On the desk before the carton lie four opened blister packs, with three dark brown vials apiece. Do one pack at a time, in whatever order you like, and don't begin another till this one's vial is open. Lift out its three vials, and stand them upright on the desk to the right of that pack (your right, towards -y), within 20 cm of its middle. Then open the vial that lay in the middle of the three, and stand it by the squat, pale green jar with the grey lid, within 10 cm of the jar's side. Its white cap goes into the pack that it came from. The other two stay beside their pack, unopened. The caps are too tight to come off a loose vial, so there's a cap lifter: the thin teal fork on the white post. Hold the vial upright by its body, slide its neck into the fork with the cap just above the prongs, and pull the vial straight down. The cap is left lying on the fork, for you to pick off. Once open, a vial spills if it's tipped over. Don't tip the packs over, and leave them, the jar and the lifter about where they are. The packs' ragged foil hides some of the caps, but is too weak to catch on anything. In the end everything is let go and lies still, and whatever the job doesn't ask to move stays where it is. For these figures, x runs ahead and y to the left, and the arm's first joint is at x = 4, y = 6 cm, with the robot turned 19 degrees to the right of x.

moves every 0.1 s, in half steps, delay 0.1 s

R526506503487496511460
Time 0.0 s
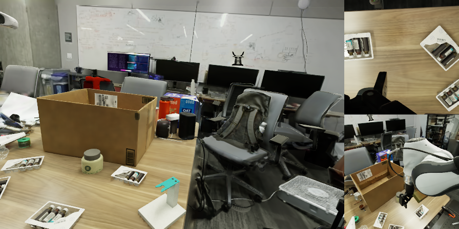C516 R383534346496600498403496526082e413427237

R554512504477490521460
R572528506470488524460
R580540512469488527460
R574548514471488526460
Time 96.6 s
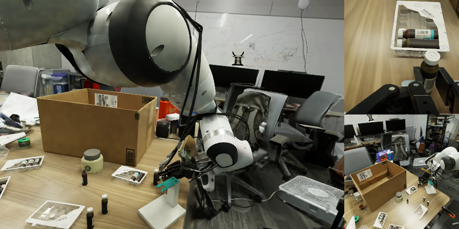C516 R489606394415549519522501598017e475498319

R487496522503502505490
R486500521503502505490
R487504520
R487508520
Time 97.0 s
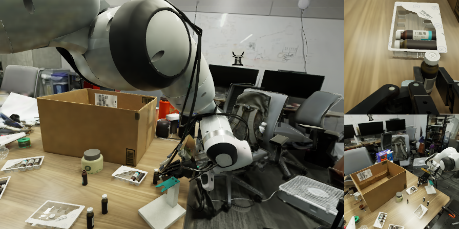C516 R489606395415549519522501598017e475499319

R487514520
R487514520
R487512520
R487512520
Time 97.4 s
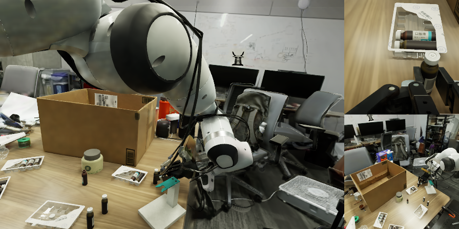C516 R489606395414548519522501598017e476500319

R487512520
R487512520
R487512520
R487514518
R487514518
R489510514501502502515
R494506510501502502515
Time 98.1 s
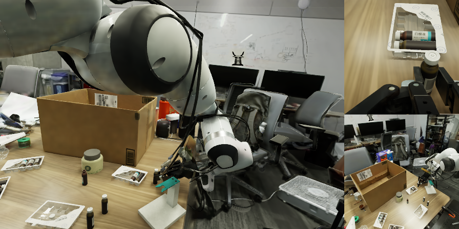C516 R489606395414547519522501598017e476500319

R496504504501502502515
R500496500501502502509
R519474502
R534454501
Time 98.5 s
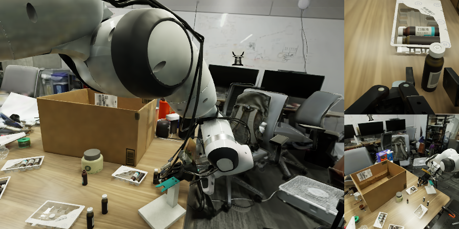C516 R489608394414547519523502597032e476501318

R535440503504494496500
R525430501506486490500
R504428503509476478500
R483428506512466470500
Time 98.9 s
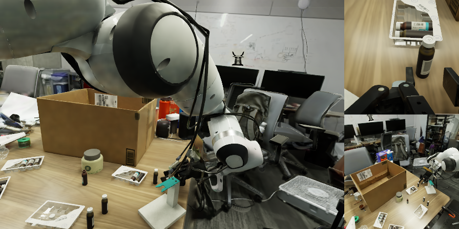C516 R496603393416550520522499598032e477499317

R467432505514460462500
R458438505514458457500
R451444500516458456500
R450446494517460458500
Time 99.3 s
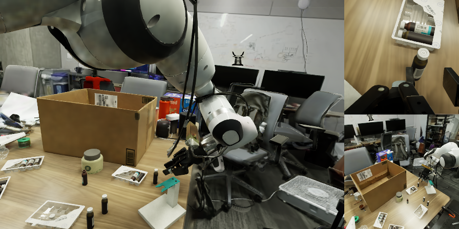C516 R496597395424564509504491599032e472489320

R449450488517460458500
R450452485517460458500
R447454484518460460490
R445456483518460460490
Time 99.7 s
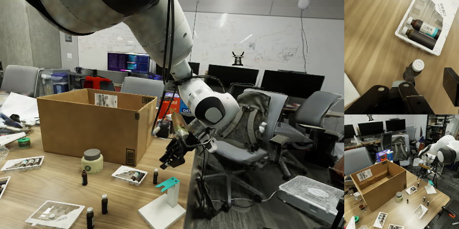C516 R492593397439579501483485597031e462475323

R442460482518460460492
R444464481518460460500
R443468479518460460500
R443470479516460461500
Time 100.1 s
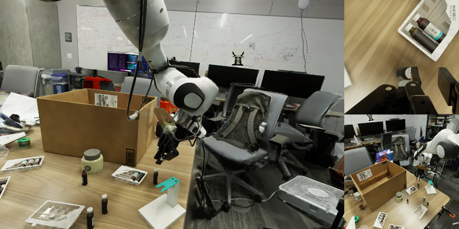C516 R487590398457590498463484591022e451464323

R443474479516458461500
R445476480516458461500
R445480480516458461500
R447484479516460461500
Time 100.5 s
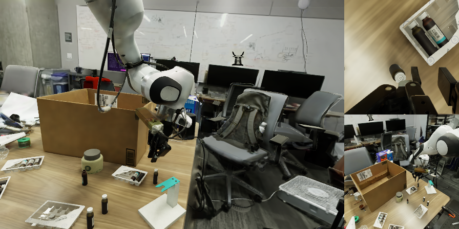C516 R482590399477597499443488581022e441455321

R449488479516460461500
R451490478515460459500
R453494479515458459500
R454496480513458460500
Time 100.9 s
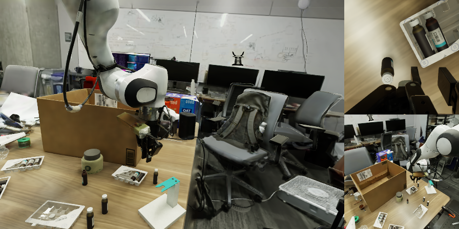C516 R477591399499600505428496569022e432451320

R457502481513458460500
R462504481513460460500
R466510481513460460500
R470516484513462460500
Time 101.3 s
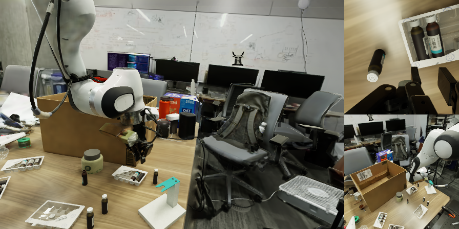C516 R471594399518597514416507554022e423450320

R476524487512464461500
R482524491511468463500
R489520492508472467500
R496514496508478471500
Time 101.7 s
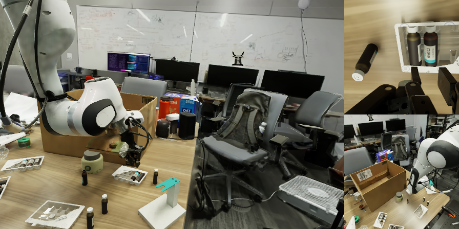C516 R467599398531592525410520540022e413455324

R498508496506480477500
R501506497507482479500
R501504497505484479500
R503502496505484479500
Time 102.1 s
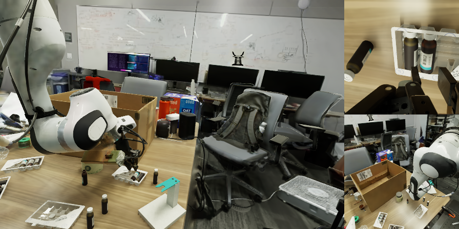C516 R465603398538587532410528533022e407461328

R501498497503488483500
R503492496502492486500
R505486497502494490500
R506480499501498493500
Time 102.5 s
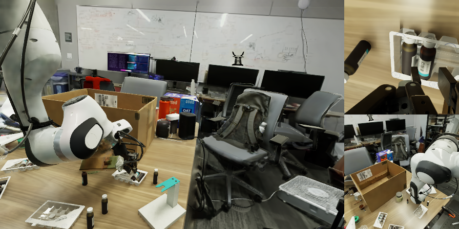C516 R465605398541584535410533528022e403466330

R505478497502498495500
R504478498
R501482497
R499488494
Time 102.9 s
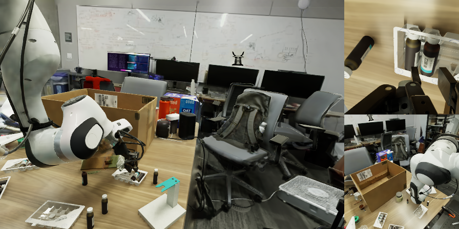C516 R466604398543583536410534528022e402466330

R499492494
R499494494
R498494496
R499496498
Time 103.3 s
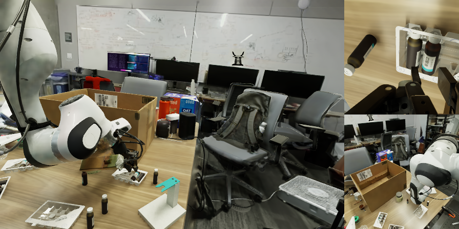C516 R466603398544582536410535527022e401466329

R498496501
hold
hold
hold
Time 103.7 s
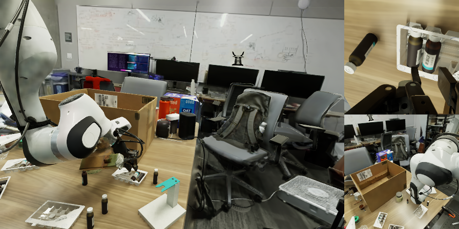C516 R466602398543582536410535527022e401465329

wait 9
R501518502
R500530504
R503534505
R504536509
R506536513
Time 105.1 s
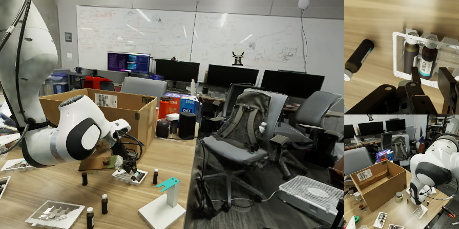C516 R465605397542583535410534527022e402466330

R507530514
R505522515
R505516515
R504512513
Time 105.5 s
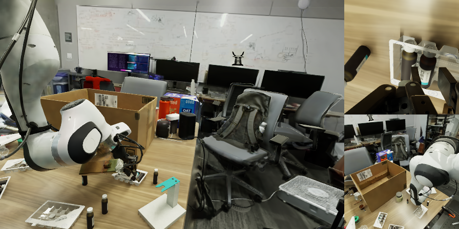C516 R465608397542584534410535526022e402468331

R504510513
R504510512
R505508511
R504508507
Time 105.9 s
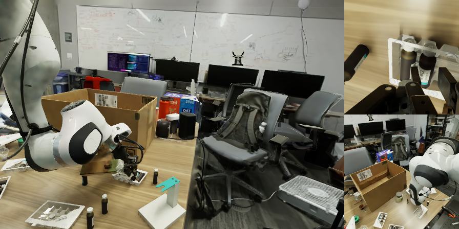C516 R465608398543583535410535526022e402469332

R503504505
R499506503
R499508503
R498510501
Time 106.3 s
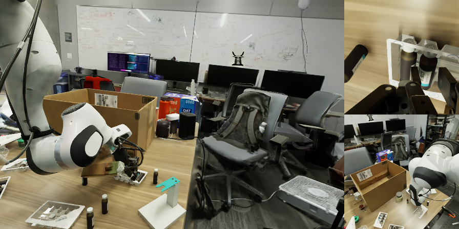C516 R466610399543583536410535527022e402471333

R500510500
R500512500
R500514500
R500510500
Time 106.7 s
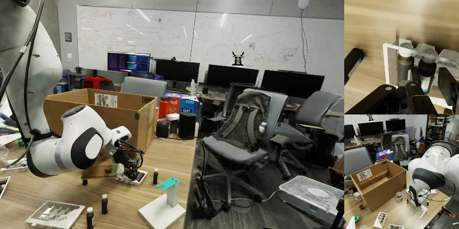C516 R466612399543583536410535527022e402473333

R499508498
R498508496
R497508495
R497506495
R497506495
R497506495
R497506495
R497508495498500501478
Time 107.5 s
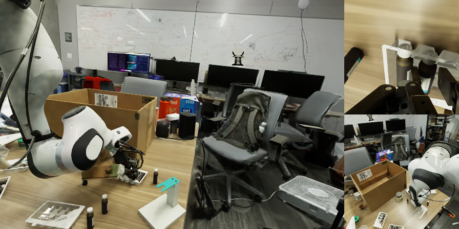C516 R466612399543582537410535527022e402474334

R497508495498500501478
R497506495498500501480
R499506494497500499482
R494486487497500499482
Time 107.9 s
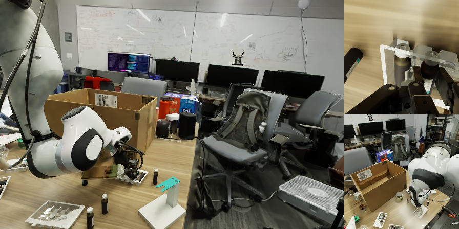C516 R466612399543582537410535527017e402473334

R487466479497500499482
R487448479
R488432481
R492412484495506507490
R496400484493512517490
R503396483489522528490
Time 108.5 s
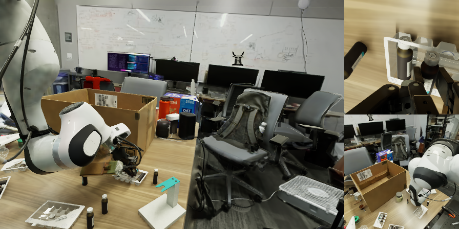C516 R465607399543583536411534529017e402469331

R506394481488528538490
R512398479486532543490
R512402479487532545490
R511410481489532546490
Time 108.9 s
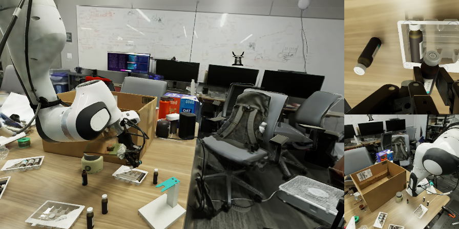C516 R468596398535590526412522541017e410455324

R508418485489532546490
R509428487489532546490
R511436490489532546490
R513442491489532546490
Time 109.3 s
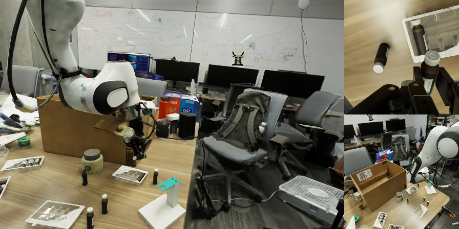C516 R471587397518597516418506557017e421446316

R516448492488532544490
R519454493490532543490
R520458495490532543490
R521464496490532543490
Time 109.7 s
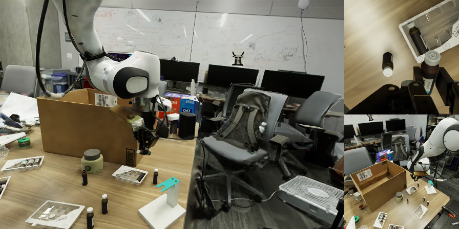C516 R475582396499600509430493571017e429444313

R523470497490532543490
R527478500488532544490
R530488501488534542490
R530496503488536542490
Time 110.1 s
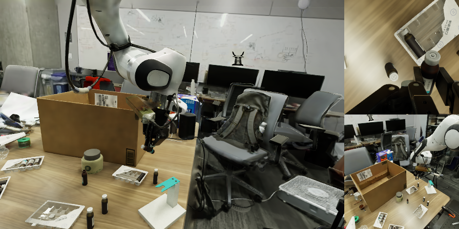C516 R479577395478597507446482582017e436445313

R531500504487536540490
R531506504488536542490
R531508504486536543490
R531512504486536543490
